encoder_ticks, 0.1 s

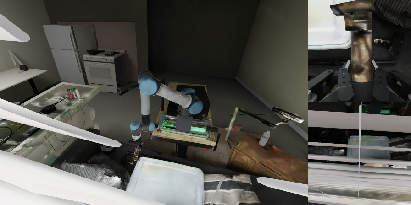R joints -247 -30 119 -177 -93 -66, 294 -380 -75, -6 2 -100, -2 -100 -1, 37. Camera 1152 -27 990, -82 -20 -53, -23 97 0
-763,1709,3405,34,991,1300,37

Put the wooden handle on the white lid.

-616,1710,3486,-44,996,1390,0
